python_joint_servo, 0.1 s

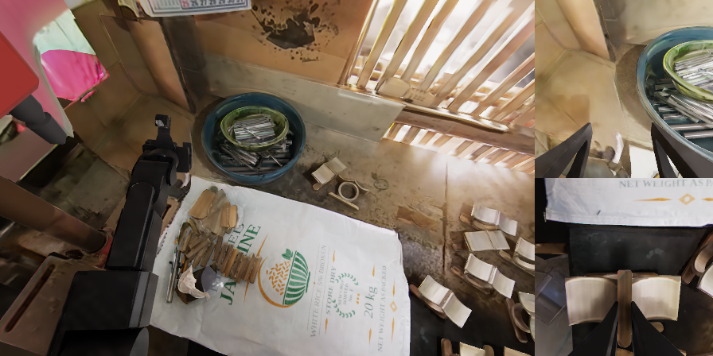R joints 60 64 12 -97 5 16 1, 100 -416 120, 11 27 -96, 96 -28 4, 11. L joints 6 -8 0 85 1 -1 -33, 613 265 214, 85 6 -52, -1 -99 -13, 57. Torso joints 60. Base. Camera 218 24 726, 50 -1 -87, 0 -100 1
right.servo_j([1.044, 1.123, 0.205, -1.687, 0.086, 0.278, 0.015])
right.gripper.move(0.011)
left.servo_j([0.106, -0.147, -0.005, 1.492, 0.020, -0.016, -0.576])
left.gripper.move(0.057)
torso.move(0.060)
base.move(0.000, 0.000, 0.000)

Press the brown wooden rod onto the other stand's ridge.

right.servo_j([1.045, 1.125, 0.203, -1.689, 0.085, 0.277, 0.015])
right.gripper.move(0.000)
left.gripper.move(0.058)
